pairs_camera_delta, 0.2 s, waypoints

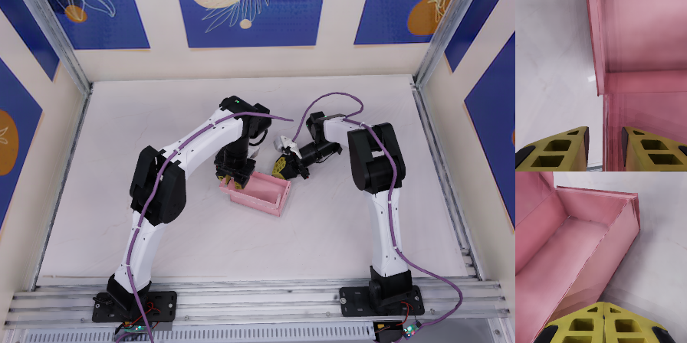R 54 6 1086, -84 48 25, -19 -69 70, 0. L -67 32 987, -11 65 75, 91 37 -19, 25. Camera 964, -1 -51 -86

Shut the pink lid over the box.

R: position x=+1 y=+0 z=+0 rotation rx=+0.2 ry=+0.0 rz=+0.2 | L: position x=+18 y=-47 z=-8 rotation rx=+9.9 ry=+3.4 rz=-2.1 grip=+1
